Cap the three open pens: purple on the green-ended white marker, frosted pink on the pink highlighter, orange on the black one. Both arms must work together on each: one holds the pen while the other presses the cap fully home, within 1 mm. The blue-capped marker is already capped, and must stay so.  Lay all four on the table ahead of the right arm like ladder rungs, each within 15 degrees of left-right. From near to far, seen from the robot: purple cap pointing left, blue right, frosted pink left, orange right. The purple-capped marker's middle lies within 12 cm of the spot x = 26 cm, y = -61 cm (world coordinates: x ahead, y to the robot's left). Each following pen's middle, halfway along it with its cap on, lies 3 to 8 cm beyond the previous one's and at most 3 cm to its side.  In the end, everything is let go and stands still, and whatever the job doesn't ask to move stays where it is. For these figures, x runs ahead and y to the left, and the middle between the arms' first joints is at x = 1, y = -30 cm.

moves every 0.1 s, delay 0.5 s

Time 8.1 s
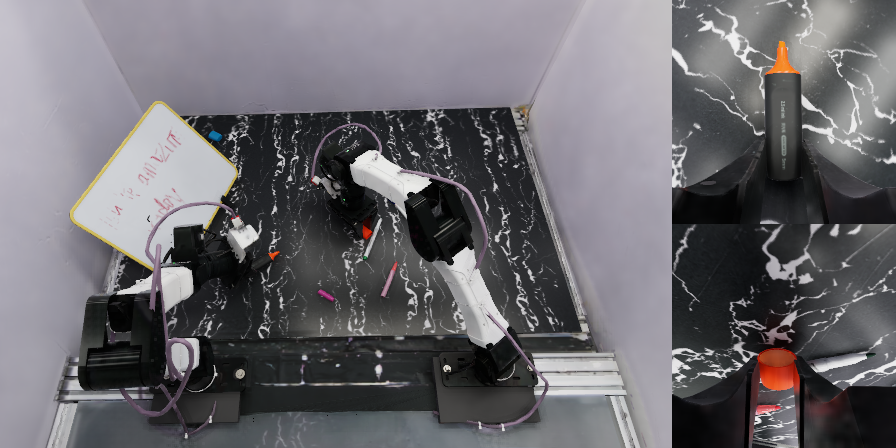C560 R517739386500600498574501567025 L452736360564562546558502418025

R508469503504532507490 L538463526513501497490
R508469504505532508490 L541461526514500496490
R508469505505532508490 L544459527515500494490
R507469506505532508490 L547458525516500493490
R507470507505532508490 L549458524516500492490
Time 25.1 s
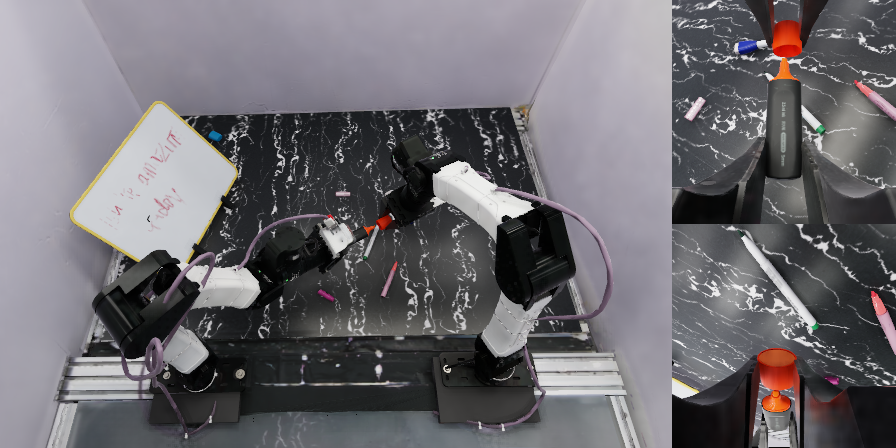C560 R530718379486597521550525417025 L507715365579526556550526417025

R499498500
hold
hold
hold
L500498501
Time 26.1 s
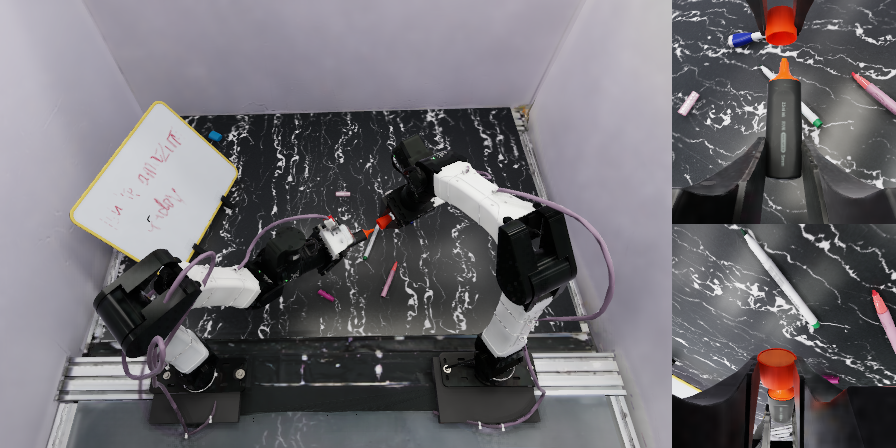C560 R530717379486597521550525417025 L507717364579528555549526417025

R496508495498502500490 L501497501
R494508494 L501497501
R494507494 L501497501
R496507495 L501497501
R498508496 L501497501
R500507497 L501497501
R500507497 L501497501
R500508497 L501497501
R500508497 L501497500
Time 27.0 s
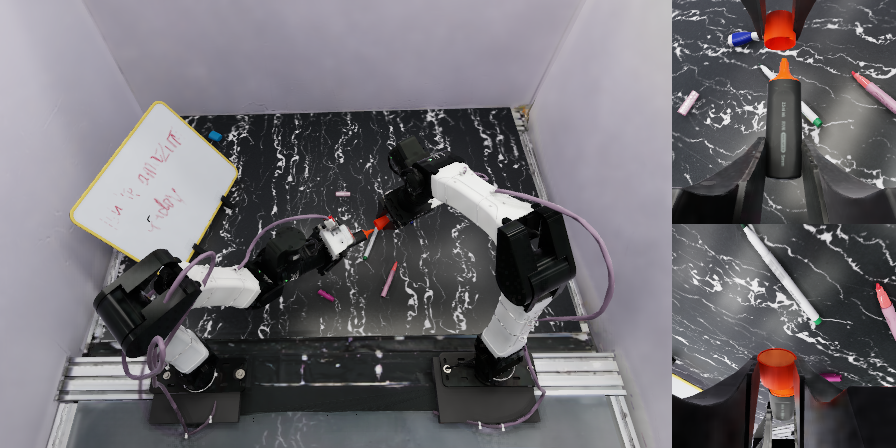C560 R528717378486597521549525417025 L507717364579528555549526417025

R500507497 L500498500
R501506497
R500504499
R500503499
R500502500
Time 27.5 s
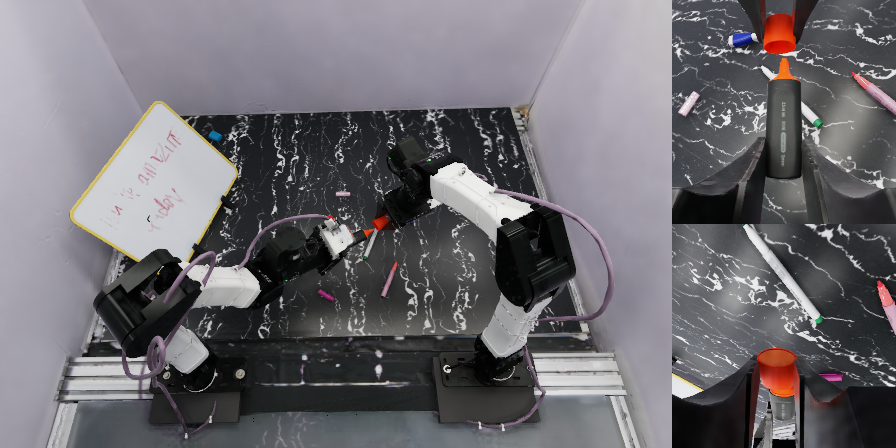C560 R528717378486597521548525416025 L507716364579528555549526417025

hold
R501502500
R500502500
hold
hold
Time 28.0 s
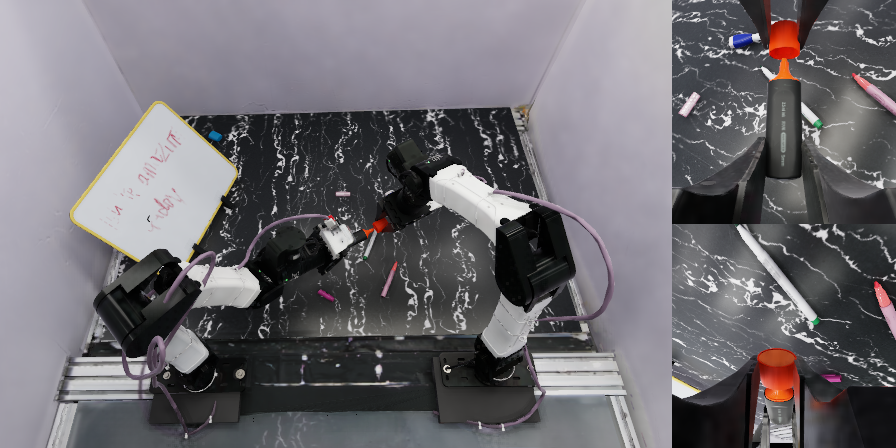C560 R528719377486597521548525416025 L507716364579528555549526417025

hold
hold
hold
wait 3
R498498499
R495497498
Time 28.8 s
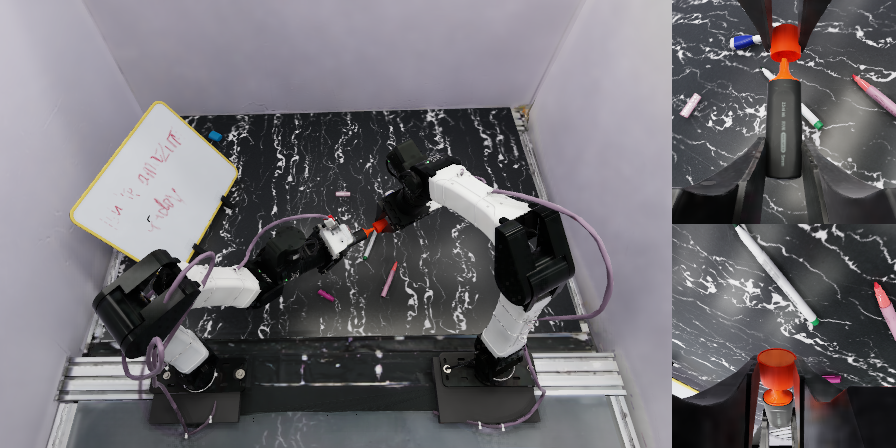C560 R528719377487597520548524416025 L507716364579527555549526417025

R494497498
R493497497
R493497497
R495497498
R497496500
R499497501
R500497501
R500497501
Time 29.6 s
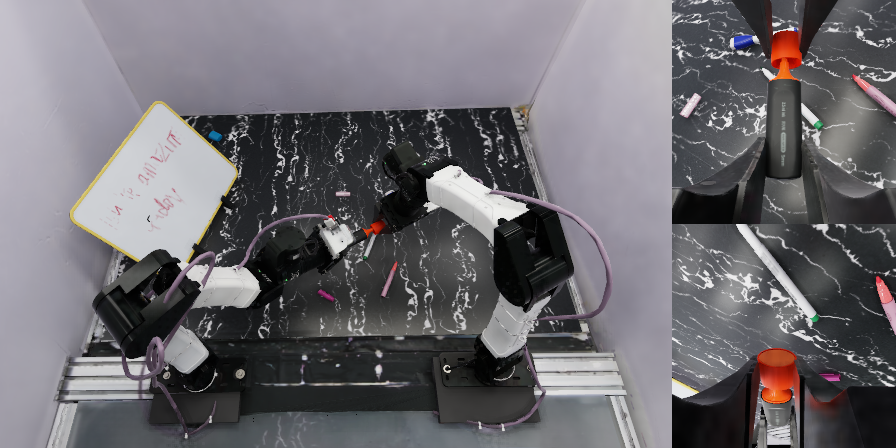C560 R526719376486597520549524416025 L507716364579527555549526417025

R500496501
R500497501
R500497501
R500497501
R500497501
R499497501
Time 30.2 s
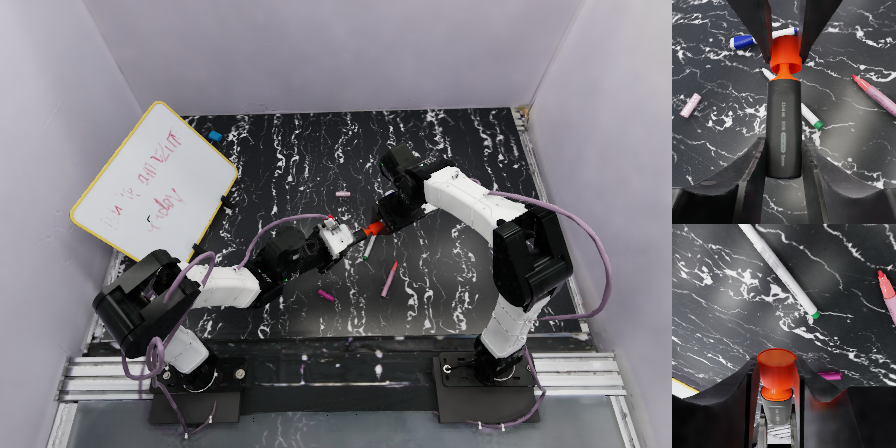C560 R525719376487597520549524416025 L507716364579527555549526417025

R499497501
hold
hold
hold
hold
R498501498
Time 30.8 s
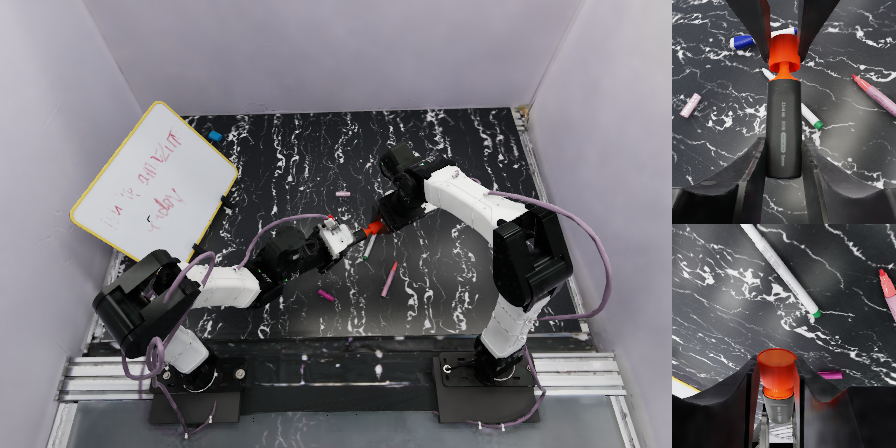C560 R525719376487597520548524416025 L507716364579527555549526417025

R496501497500499500490
R496501497
R497500497
R497500498
R497500497500499500490
R497500498
R497500498
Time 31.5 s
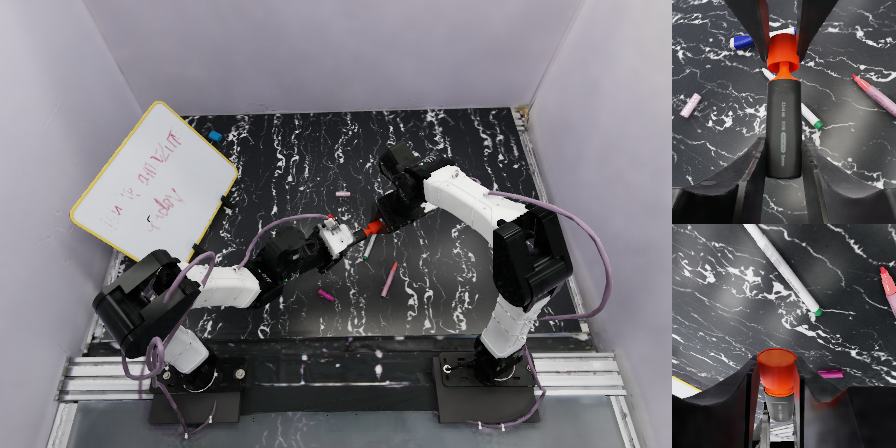C560 R525718376487597520548524416025 L507716364579527555549526417025

R497500498
R497500498
R497500498
R497500498
R497500498
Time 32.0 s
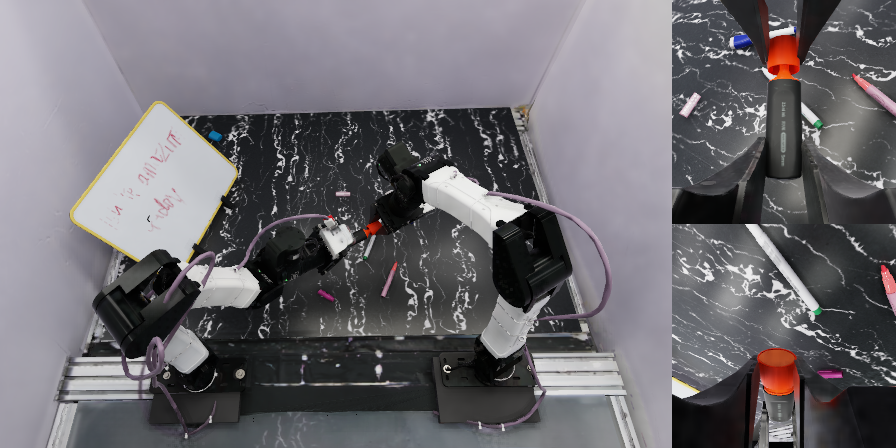C560 R524718375487597520549524416025 L507716364579527555549526417025

R497500498
R498500498
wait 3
R500500499500501501490 L501500500
R499499498500502501490 L501499501501500499490
R497499497 L502497501
R496499496 L503496501
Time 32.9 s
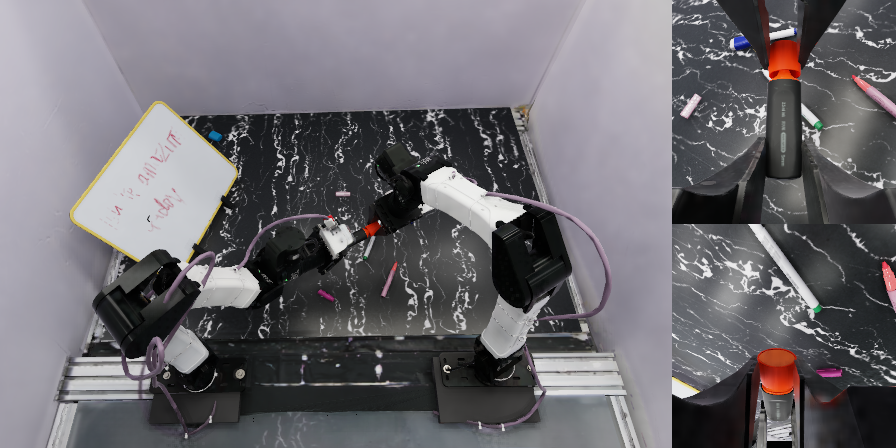C560 R524718375487597520550524417025 L507716364579527555549526417025

R494499495500501501490 L503495501
R493499494 L504494502502500498490
R492499493500499502490 L505492502502501498490
R490499492 L506491502502501497490
R489498491499498503490 L506489503503501497490
R487498490499497503490 L507488503503501497490
R487498490499497503490 L507488503503501497490
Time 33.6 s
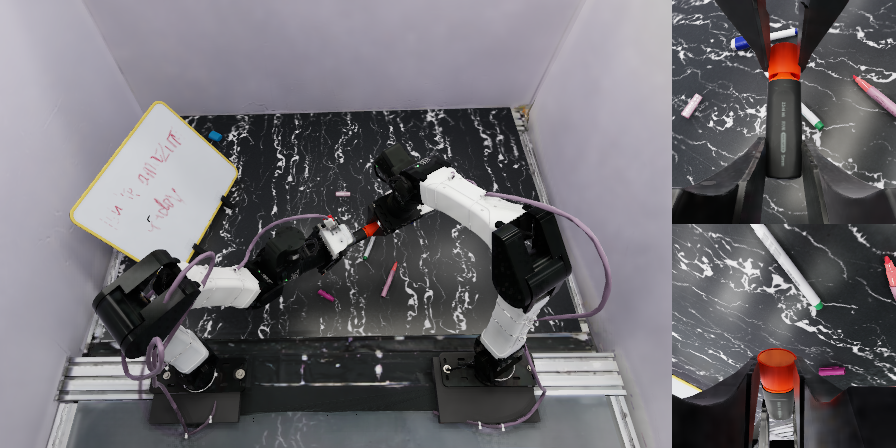C560 R523718374487597520548524416025 L507715364579527556550526417025

R488498490499497503490 L507487503503501497490
R488498490499497504490 L507487504503501497490
R488498490499497504490 L507487504503501496490
R488498490498497504490 L507487504503501496490
R488498490499497504490 L507487503503501496490
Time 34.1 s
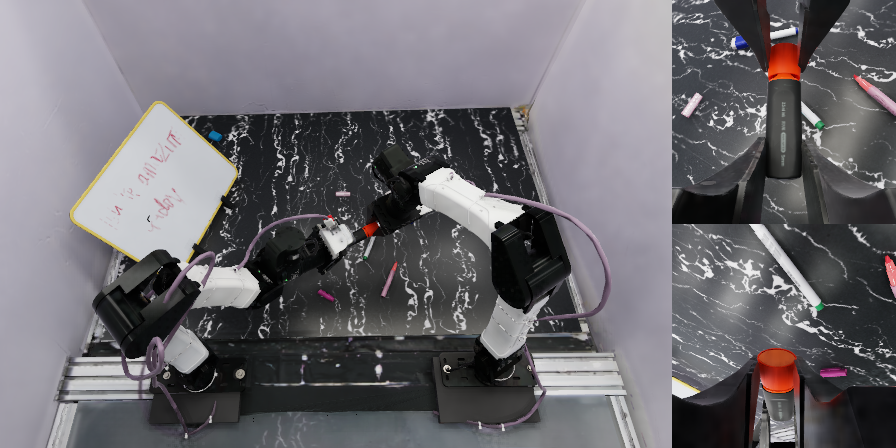C560 R523718374488597521547524415025 L507716364579527556550526417025

R488498491499497504490 L507487503503501497490
R489498491498497504490 L507487504503501497490
R492498493499498504490 L506488504503501497490
R494498493498497503490 L506488504503500497490
R494498494498497503490 L506488504503501497490
R494498494498497503490 L506488504503500497490
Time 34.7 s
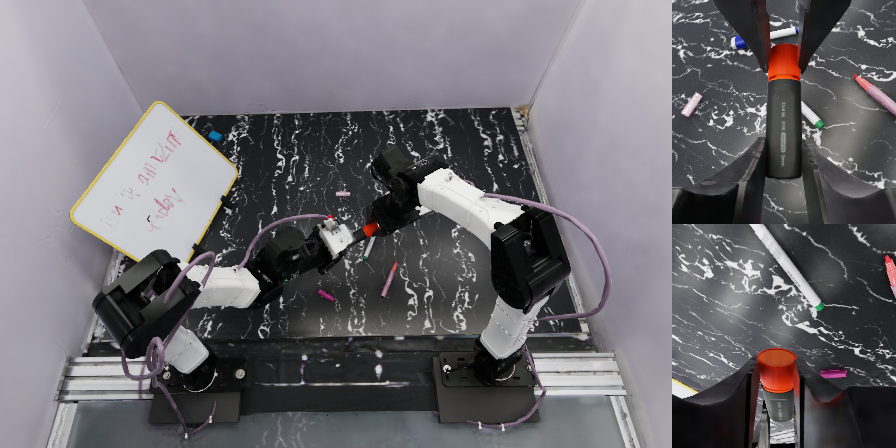C560 R522718374488597521548524415025 L507716364578527556550526417025

R494498494498498503490 L506488505503500497490
R494498494498498503490 L506488504503500497490
R494498494498498503490 L506488505503500497490
R494498494498498503490 L506488505503500497490
R494498494498498503490 L506488505503500497490
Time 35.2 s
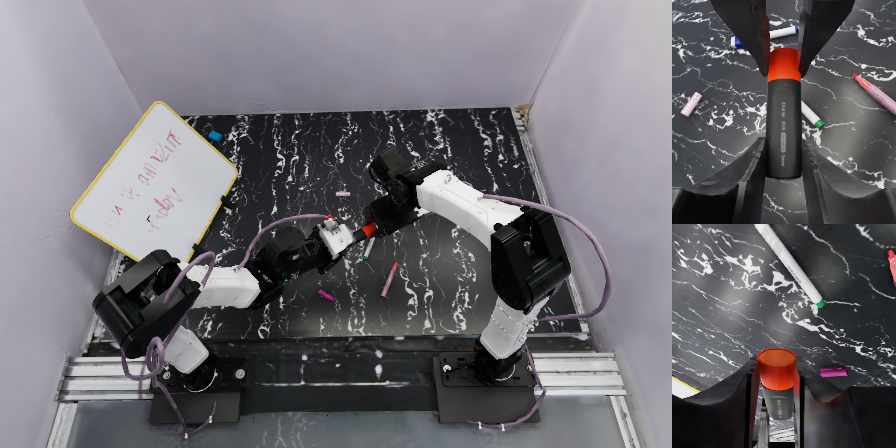C560 R521719374488597522547525416025 L507716364578527556550526417025

R494498494498498503490 L506488505503500496490
R494498494498498503490 L505488505503500497490
R497498497499499502490 L503494502501500498490
R500499499500500500490 L500500500500500500490
L500500500500500500519
L500500500500500500519
L500500500500500500518
R509500507502503497490 L498506498
R519502514503506495490 L495512496497499504500
R520502515504506494490 L494513497497499504500
R517502512504505494490 L494513497497499504500
R514502509503503495490 L490500490497499504500
R512501507502501496490 L486488484497499503500
R522502511500502497490 L482486480497502505500
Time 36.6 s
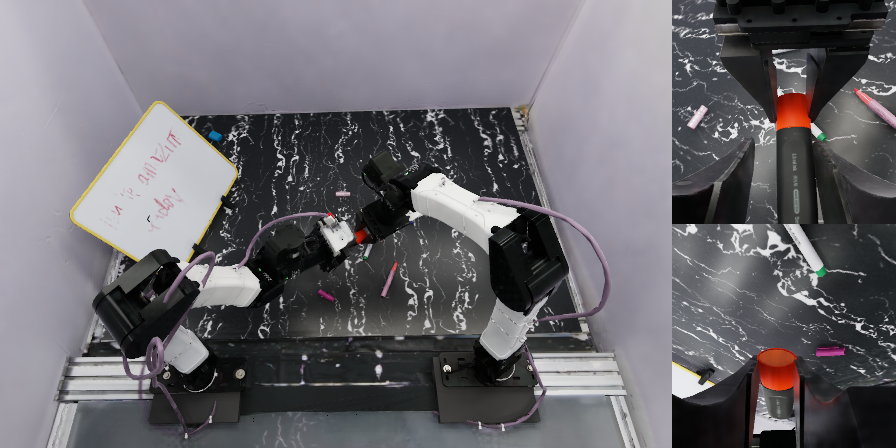C560 R516718370481597517550524417025 L508712365580523556550527418043

R533503516498504497490 L481491480496505507500
R542504519497504497490 L480509480494507512500
R533504513497502498490 L485521483492507513500
R530506511496502498490 L486521486493509513500
R529507510495502499490 L489517488493511513500
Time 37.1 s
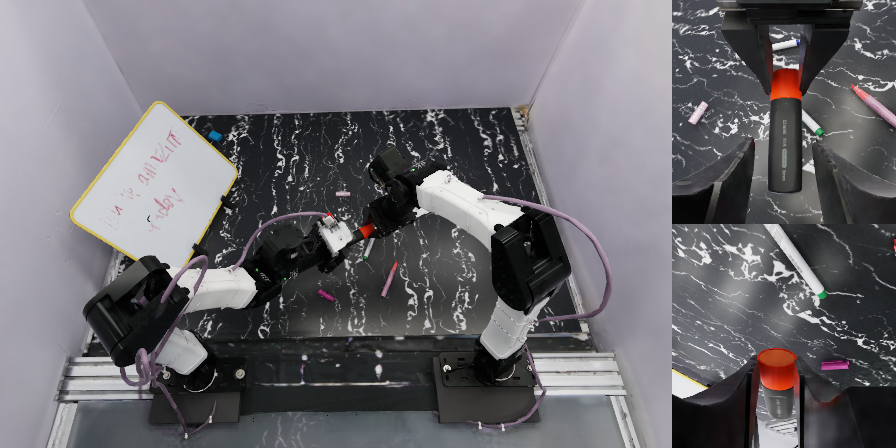C560 R520718373485597521547525415025 L507709363580523556550527417043

R534508513494504499490 L490513488494513513500
R529508512494503499490 L494506490496512510500
R528510513493503499490 L495505489496512510492
R526509514493503499490 L495508488496513511492
R532509517493505500490 L494509488495514512494
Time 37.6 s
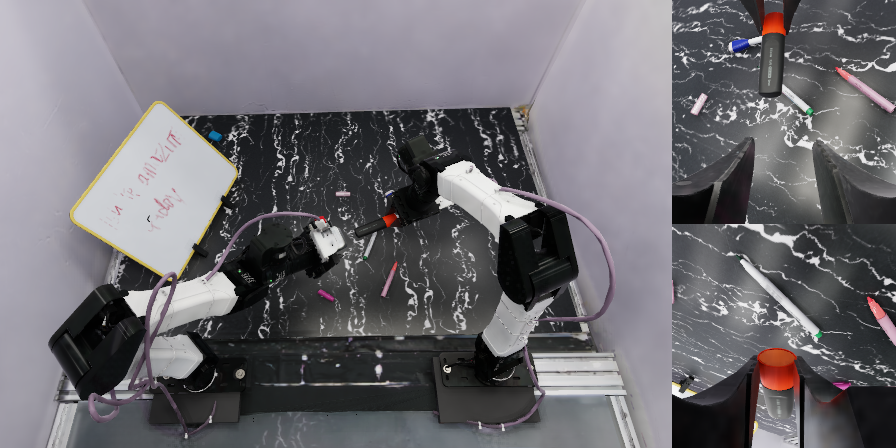C560 R535718380490597521539523411025 L502707357581532549542528414043

R528508515494504500490 L495507490496512509500
R528510514494504500490 L495510490495512510500
R527511513493504500490 L495513489494513511500
R532512517492506500490 L494514489493514512500
R527511514493505500490 L495513490494512510500
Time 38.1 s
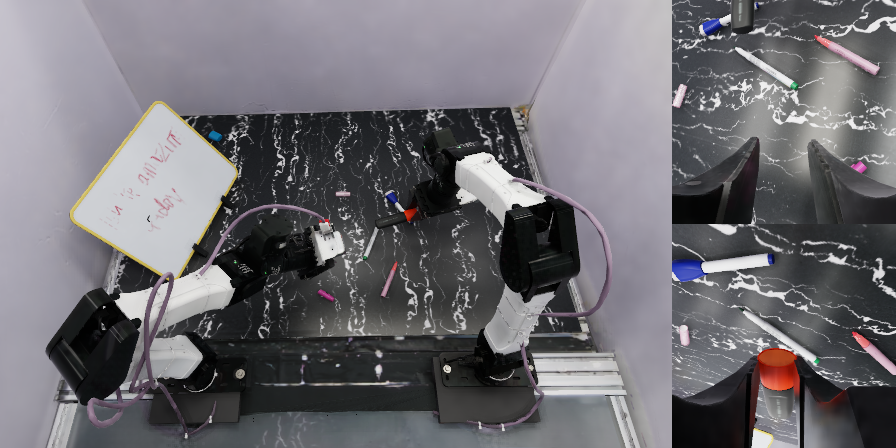C560 R548720386494598517530518406025 L499710354581544538527529408036

R528513513493505500490 L494515489494512511500
R528514512493505499490 L494516487493513511500
R534516515492506499490 L494516488493514512500
R529515512493505499490 L495513490493512510500
R527521510493505499490 L494514489493513511500
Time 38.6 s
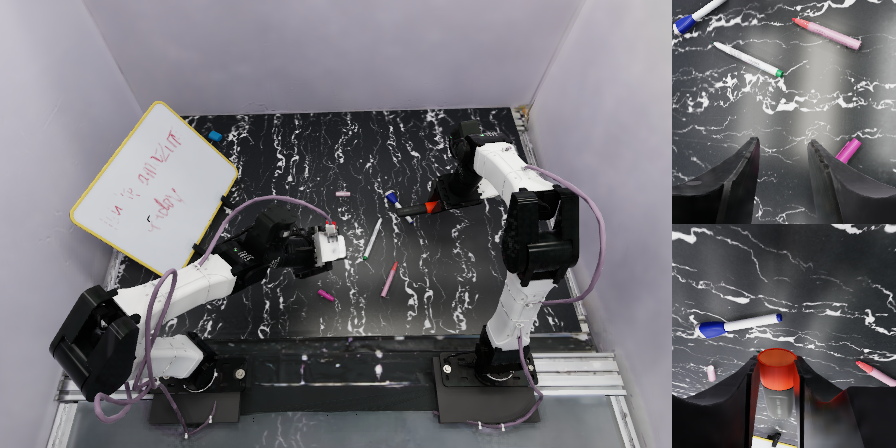C560 R562723393497599512518512402025 L498711353580554526511529405036

R524525508493504499490 L494514488493513511500
R524528510493504499490 L494515488493513511500
R523527510494504498490 L493514487493512510500
R515526506496502498490 L493516486492513511500
R506523504 L493516485491514511500
